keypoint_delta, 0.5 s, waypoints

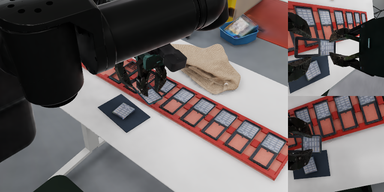R 23 688 783, 0 100 2, -83 1 -55, 33. L -15 700 838, 39 71 -59, -83 0 -55, 54. Camera 763, 0 67 74, 100 0 0

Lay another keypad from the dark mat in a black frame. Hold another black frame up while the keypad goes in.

R499505500493501495508501505 L500500500511500508489500493
